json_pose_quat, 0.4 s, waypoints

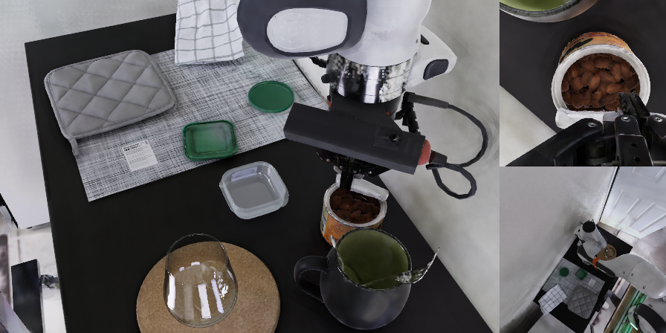R 675 -249 112, 3 3 -100, -72 69 -1, 0. Camera 403 -628 621, 23 64 -73, 94 -34 0
{"arm": {"position": [0.675, -0.249, 0.112], "rotation": [0.019, -0.393, 0.919, 0.005], "gripper": 0.000}}

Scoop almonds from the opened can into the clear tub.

{"arm": {"position": [0.680, -0.249, 0.110], "rotation": [0.026, -0.392, 0.920, 0.011]}}
